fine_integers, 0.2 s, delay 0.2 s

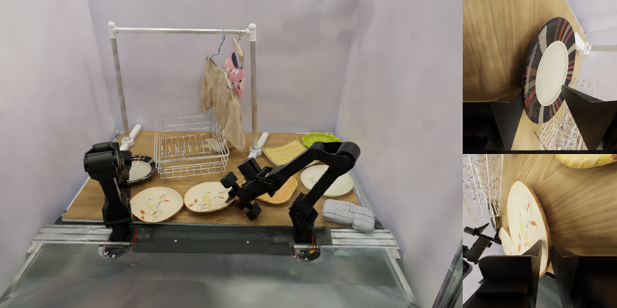R 139 -50 33, 33 65 -69, -31 -61 -73, 8. L 287 365 40, 74 5 -67, 67 4 74, 57. Camera -813 -78 822, 85 2 -52, 2 -100 0
13903,-5008,3261,-22723,5470,-2334,778,28722,36456,3957,16805,17881,7967,5669

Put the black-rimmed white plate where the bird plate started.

13901,-5009,3259,-22745,5471,-2331,0,27770,36460,3911,16721,17910,7990,0
